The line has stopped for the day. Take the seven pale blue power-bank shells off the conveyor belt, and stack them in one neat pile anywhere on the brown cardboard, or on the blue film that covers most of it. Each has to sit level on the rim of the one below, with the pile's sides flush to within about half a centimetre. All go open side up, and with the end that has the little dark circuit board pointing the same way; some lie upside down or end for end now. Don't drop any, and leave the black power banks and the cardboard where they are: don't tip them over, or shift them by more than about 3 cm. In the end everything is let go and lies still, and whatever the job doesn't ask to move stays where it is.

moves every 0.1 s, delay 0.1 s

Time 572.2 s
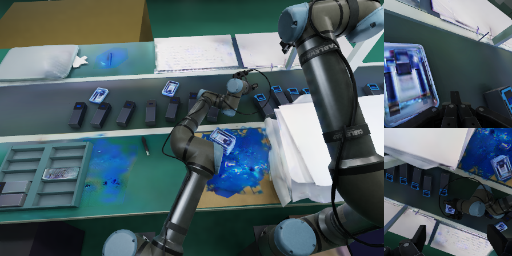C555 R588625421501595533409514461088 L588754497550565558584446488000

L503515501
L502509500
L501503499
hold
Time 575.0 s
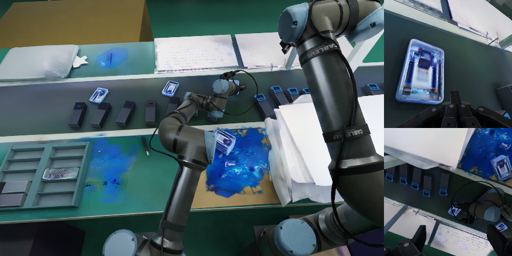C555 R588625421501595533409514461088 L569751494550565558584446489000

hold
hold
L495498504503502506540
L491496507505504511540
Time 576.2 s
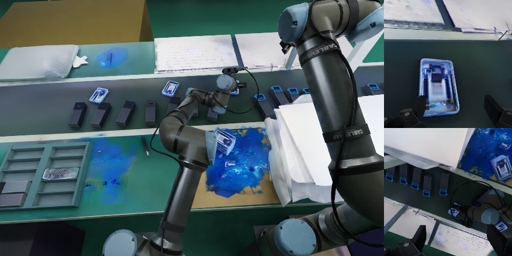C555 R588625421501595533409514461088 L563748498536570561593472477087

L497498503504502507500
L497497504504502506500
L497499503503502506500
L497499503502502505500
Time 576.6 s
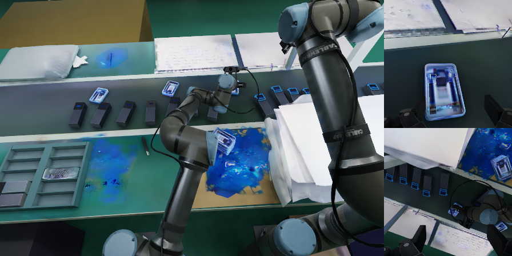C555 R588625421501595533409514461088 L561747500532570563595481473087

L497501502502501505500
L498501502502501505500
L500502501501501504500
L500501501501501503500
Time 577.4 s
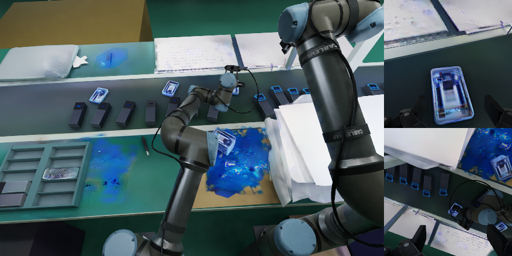C555 R588625421501595533409514461088 L559746501526571565595492470087

L499502501502502503500
L499501501501501503500
L499502501501501503500
L499501501501501503500
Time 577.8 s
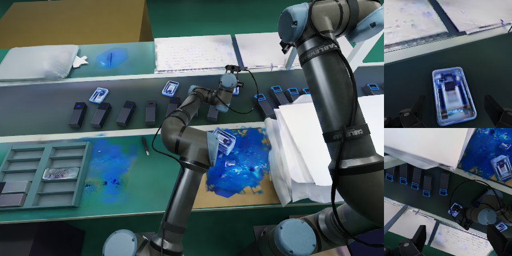C555 R588625421501595533409514461088 L558746502525571566595496469087

L500502501502502503500
L499501501501501503500
L499502500
L501502499
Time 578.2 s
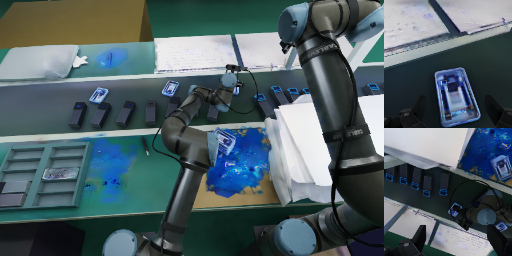C555 R588625421501595533409514461088 L557745503523571567595500468087

L502503499
L502502499
L501502499
hold
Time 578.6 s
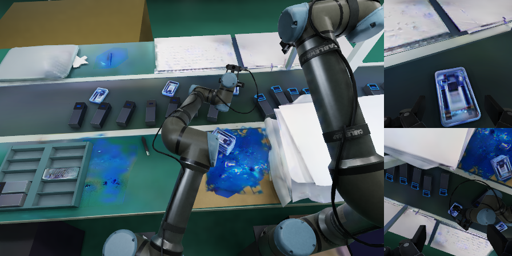C555 R588625421501595533409514461088 L557746503523571567595500468087

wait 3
L503517501500494500500
L507546502500484500500
L509556501501479500500
L506537500501486500500
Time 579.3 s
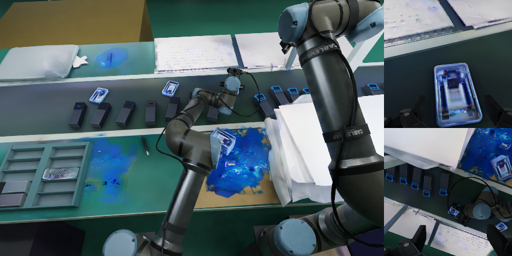C555 R588625421501595533409514461088 L559755503515571569598500479087

L502511499500495500500
hold
hold
L500498501
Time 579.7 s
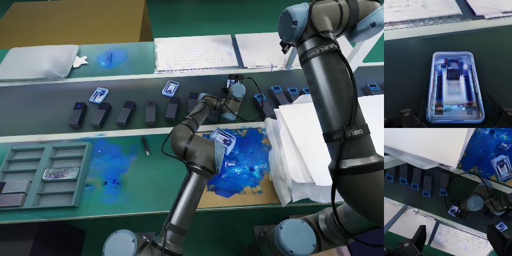C555 R588625421501595533409514461088 L560762503509571570599500487087

L500498501
L500498501
hold
hold
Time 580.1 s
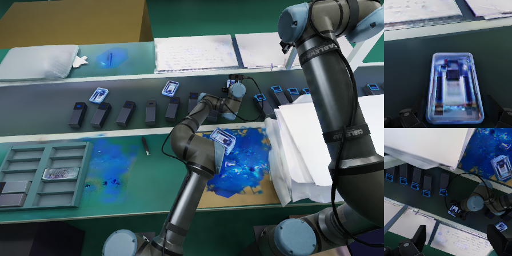C555 R588625421501595533409514461088 L560761503509571570599500487087

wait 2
L499500500500500500460
L499500500500500500460
L499500500500500500460
L500499499500500500460
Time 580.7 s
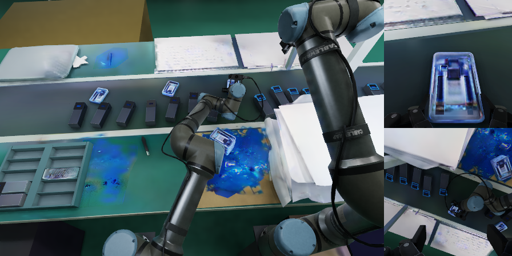C555 R588625421501595533409514461088 L560761503509571570599500487074

L500499499500500500460
L500499500500500500460
hold
hold
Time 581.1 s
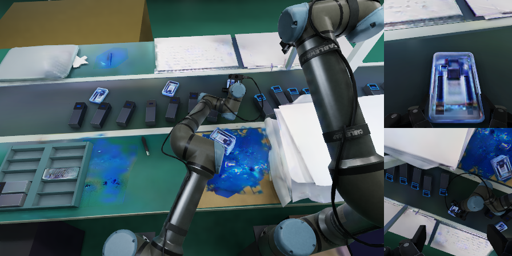C555 R588625421501595533409514461088 L560761503509571570599500487074

hold
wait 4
L501472501500507500490
L502416501500518500490
L501391499500522500490
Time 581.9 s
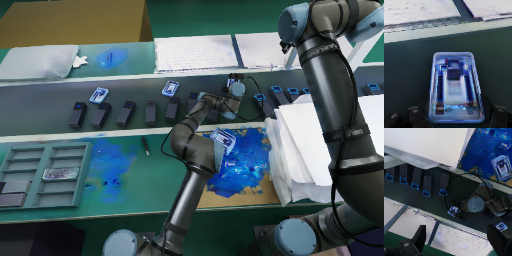C555 R588625421501595533409514461088 L560756503512571569598500482074

L500423499501514500490
L500475499500504500490
hold
hold
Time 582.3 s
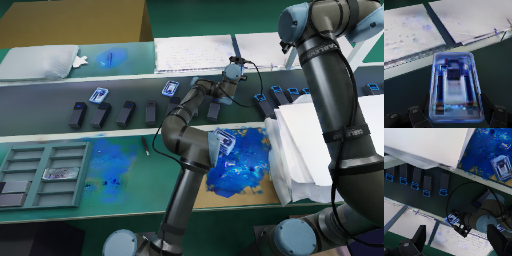C555 R588625421501595533409514461088 L560733503523571566594500467074

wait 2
L500500500500501500490
L497501499500503502490
L494502497499505504490
L489503496497507506490
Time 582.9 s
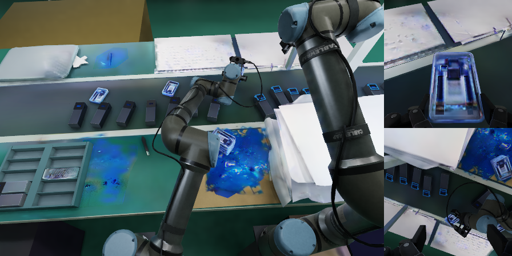C555 R588625421501595533409514461088 L560733502524572566594501465074

L486502493496509507490
L482504491495512508490
L479505488494514509490
L477505486493516509490
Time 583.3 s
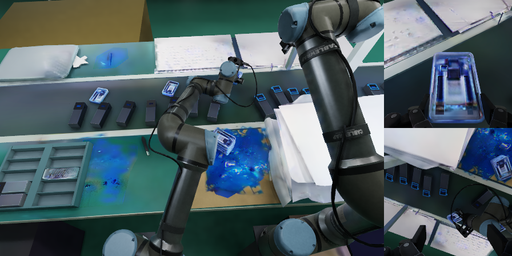C555 R588625421501595533409514461088 L555736499525577558588507453074

L474505482493518510490
L472505478493520509490
L470504475492522509490
L470503471491523507490
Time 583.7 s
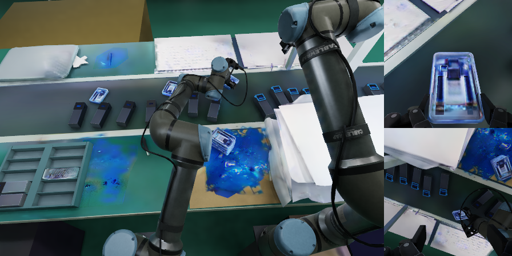C555 R588625421501595533409514461088 L546739492527585544574511433074

L469502468491524506490
L468500464492525505490
L468499461492526503490
L469496458492526501490
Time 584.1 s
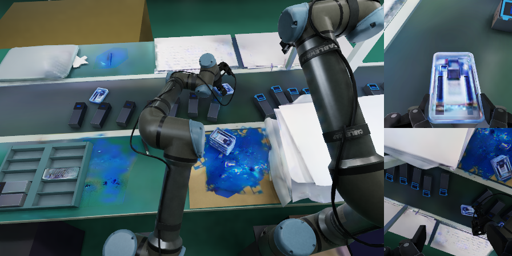C555 R588625421501595533409514461088 L536740480531592525549507413074

L470495456492526499490
L471492454493525497490
L472491453494525495490
L474489453494524493490
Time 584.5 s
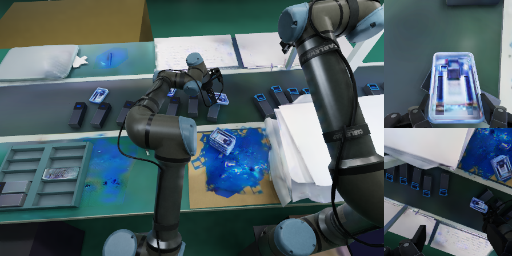C555 R588625421501595533409514461088 L526739463538592505519497402074

L476487453495523491490
L479486454496521490490
L481485455497519489490
L483484457498517489490
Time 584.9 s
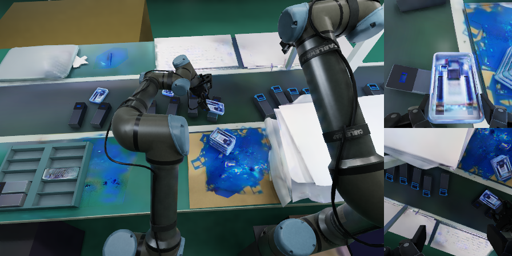C555 R588625421501595533409514461088 L518735446547587487490491401074

L484483459498515489490
L487484462499514489490
L489485466500512489490
L491486470500510489490
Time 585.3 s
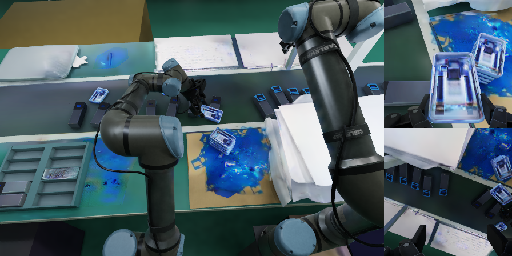C555 R588625421501595533409514461088 L513730431555580476469492405074

L492486474501508490490
L493488478501507492490
L495490482501506493490
L496493487500504495490
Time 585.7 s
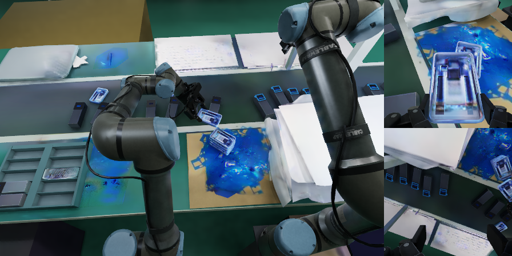C555 R588625421501595533409514461088 L511725422562573471459498409074

L498495492500502497490
L499497496
L499498498
L499499499
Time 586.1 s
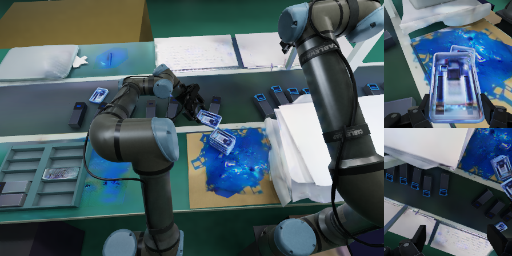C555 R588625421501595533409514461088 L510724420563571469457500410074

L500499499
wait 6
L520513485500507500490
L556537455500519500490
L570548441500525500490
L545534459500516500490
L513512487500505500490
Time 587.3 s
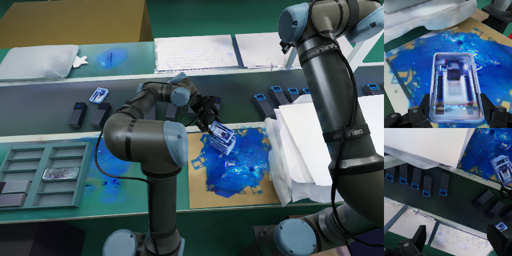C555 R588625421501595533409514461088 L528735406556571457439500421074

L500502500
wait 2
L500501501
L500502501
L500503501
L500504501
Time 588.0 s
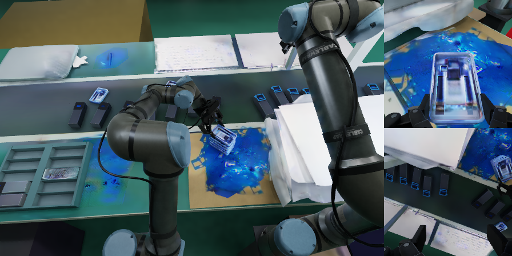C555 R588625421501595533409514461088 L530736404555571456438500422074

L500504500
L499504500
L499503500
L499502499
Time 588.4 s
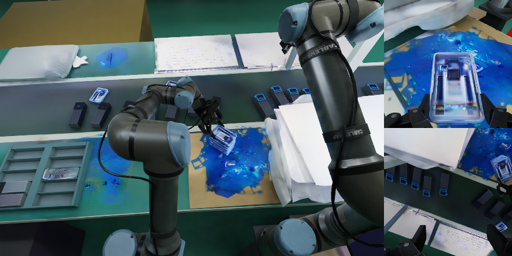C555 R588625421501595533409514461088 L529737405555571456438500422074

L500502499
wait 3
L500501500500500500514
L500500500500500500514
L500500500500500500514
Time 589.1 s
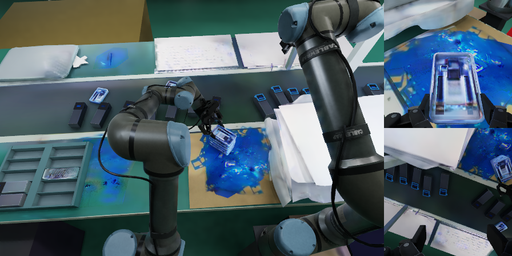C555 R588625421501595533409514461088 L529738405555571456438500422076

L500499500500500500510
L500493500500495500500
L500487500500490500500
L500487501500489500500
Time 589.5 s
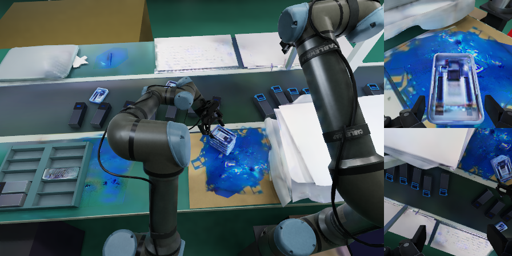C555 R588625421501595533409514461088 L530737404556571458440500420088

L500486502500489500500
L500485502500488500500
L500486501500490500500
L500492501501495500500
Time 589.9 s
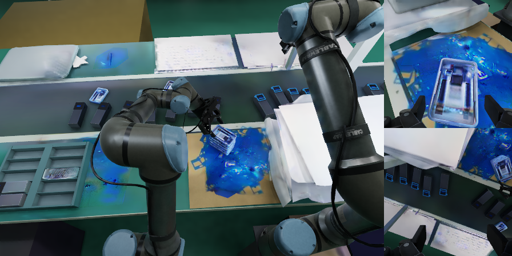C555 R588625421501595533409514461088 L530732405562571466452499412088

L500497501
L500498500
hold
hold
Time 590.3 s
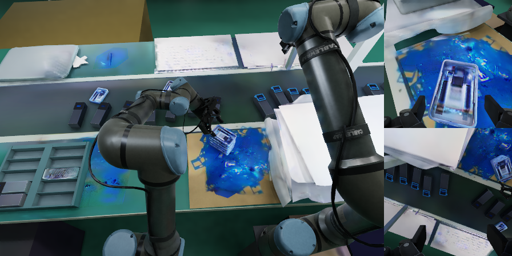C555 R588625421501595533409514461088 L530731405563571468455500411088

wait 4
L495500509500498500500
L480502534500492502500
L456505571500483505500
L427509605499475508500
L397512627499467510500
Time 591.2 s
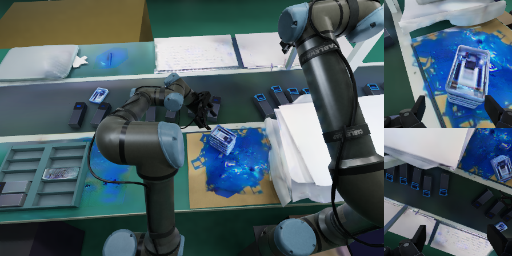C555 R588625421501595533409514461088 L519732420564573476467498406088

L425509587499477506500
L405511590499473507500
L374513600498468507500
L385512588499471507500
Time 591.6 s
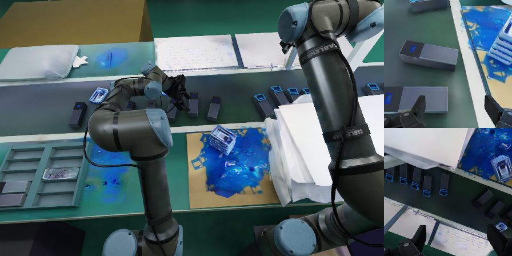C555 R588625421501595533409514461088 L485735455561579497501495400088

L372513577499469506500
L346514572499464506500
L362511565499468505500
L362513546499470504500
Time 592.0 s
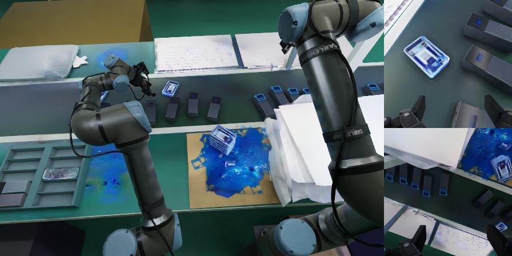C555 R588625421501595533409514461088 L431739484550584521544496410088

L350513535500468504500
L366511530500472504500
L382511515500475503500
L388510507500476502500
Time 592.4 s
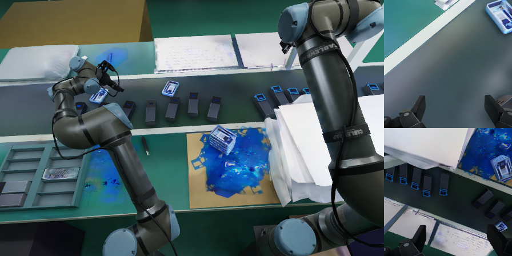C555 R588625421501595533409514461088 L384743495536586535572498431088

L368510505501472502500
L418507498501483501500
L464505499501493500500
L491503499
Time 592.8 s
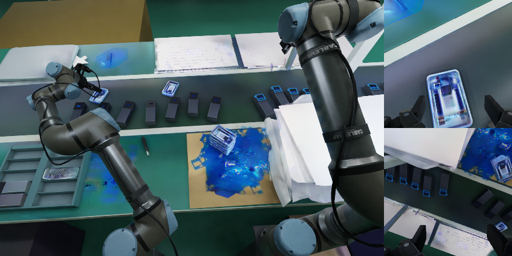C555 R588625421501595533409514461088 L348745494523587544588500453088

L500502500
L500502500
hold
hold
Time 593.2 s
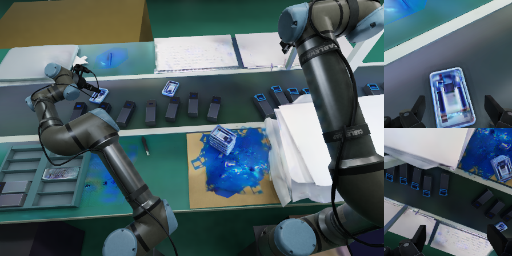C555 R588625421501595533409514461088 L347745494523586545588500453088

hold
hold
hold
hold
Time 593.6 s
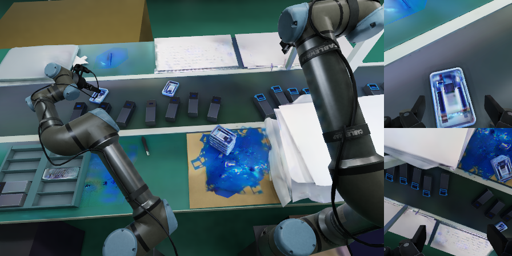C555 R588625421501595533409514461088 L347746494523586545588500453088

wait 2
L499511502499496501500
L499534506499488501500
L501555509499481500500
L504552507500482499500
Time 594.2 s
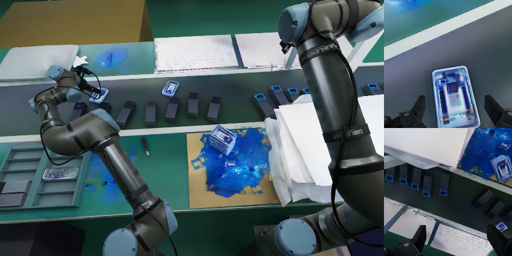C555 R588625421501595533409514461088 L346752496519587546592501461088

L503528503500490499500
L502508500
L502501500
hold
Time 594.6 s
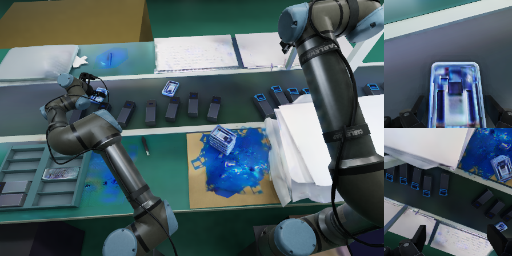C555 R588625421501595533409514461088 L346762497514587548596500473088

hold
L501500500500501500460
L501500500500500500460
L500500499500500500460
L500500499500500500460
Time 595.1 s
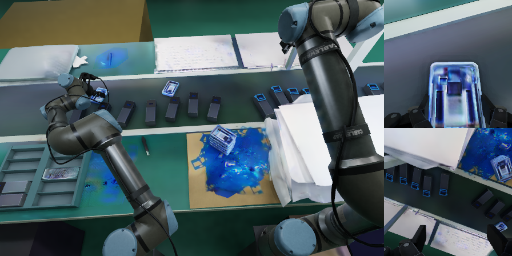C555 R588625421501595533409514461088 L347762497514587548596500472074

L500500499500500501460
L500500499500500500460
hold
hold
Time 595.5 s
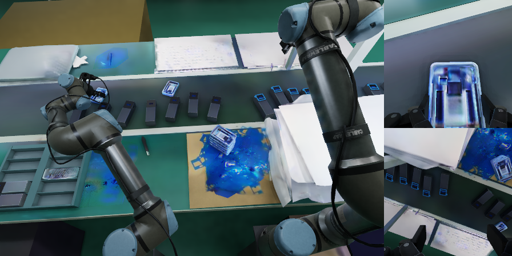C555 R588625421501595533409514461088 L347762497513587548596500472074

L498490498500504500490
L496468494499512500490
L495445491500519500490
L495443491501518500490
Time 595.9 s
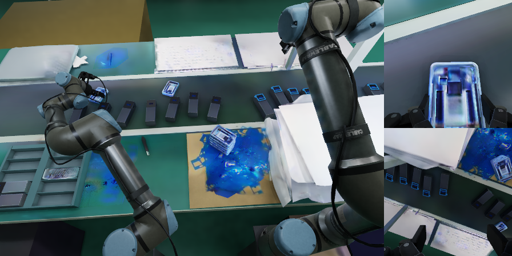C555 R588625421501595533409514461088 L347757495518587546593499464074

L497467495501510500490
L498488499
L498496501
hold
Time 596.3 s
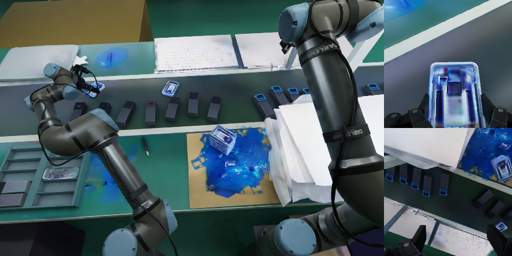C555 R588625421501595533409514461088 L346746494524587543588499453074

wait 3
L514497501500502500490
L556492503500511501490
L617484502499524502490
L676476492499537502490
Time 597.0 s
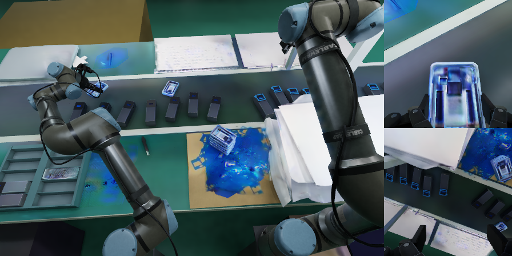C555 R588625421501595533409514461088 L357745494527587541584500446074

L628482490499527501490
L649481471499531501490
L679478446500539501490
L660481449500535501490
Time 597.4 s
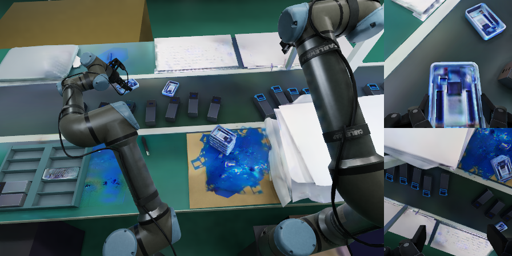C555 R588625421501595533409514461088 L412738490539588527557500418074

L654480428500537500490
L662481400500542500490
L643484408500537499490
L620485399500535498490
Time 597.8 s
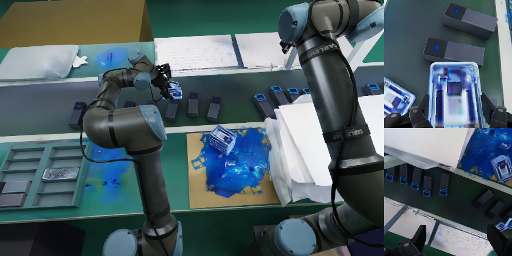C555 R588625421501595533409514461088 L475731463547588504508500400074

L609489385500535498490
L596490397500531499490
L567492410500525498490
L551495421499522498490
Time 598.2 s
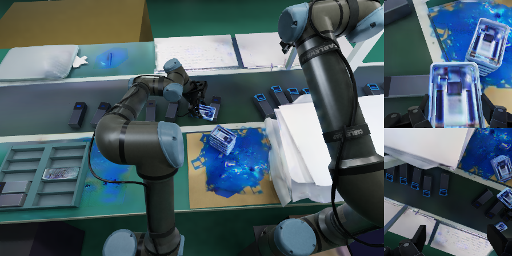C555 R588625421501595533409514461088 L511727429546587486470500405074

L551495418500522498490
L521497463500509499490
L505499490
hold
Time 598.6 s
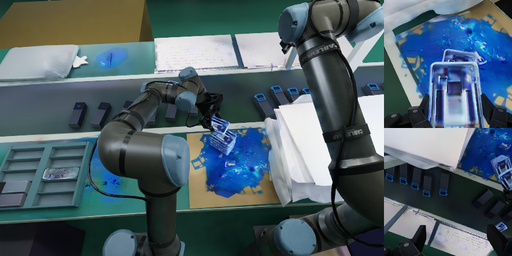C555 R588625421501595533409514461088 L526726408544586476452501412074

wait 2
L509506491500506500490
L526518475500516500490
L533524468500520500490
L522516479500513500490
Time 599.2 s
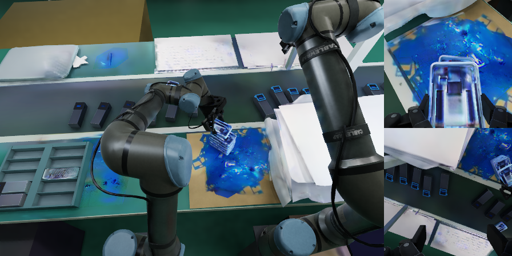C555 R588625421501595533409514461088 L531729403542586471443501418074

L507505494500504500490
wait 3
L500502500
L500503500
L500503500
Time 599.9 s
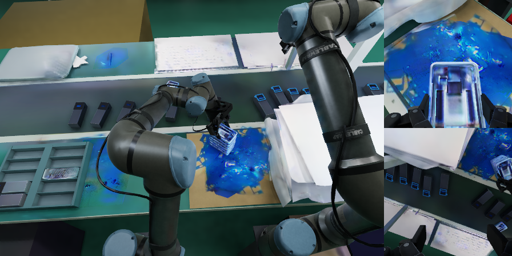C555 R588625421501595533409514461088 L535732400539586468437501423074

L500504499
L500504499
L500504499
L500503499
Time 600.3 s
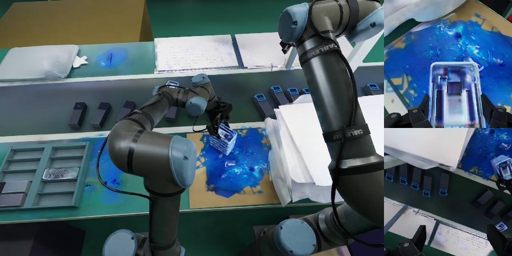C555 R588625421501595533409514461088 L535733400539586469437501423074

hold
hold
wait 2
L500500499500500500514
L500500500500500500514
